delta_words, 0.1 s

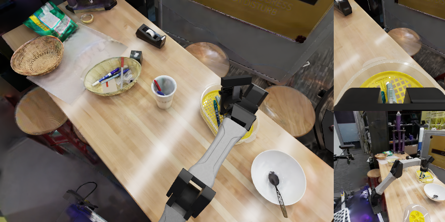R 213 735 382, -12 61 78, 99 3 14, 5. Camera 786, 0 90 43, 100 0 0

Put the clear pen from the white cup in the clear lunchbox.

R right 1 up 3 away 1 tipaway 0 close 4
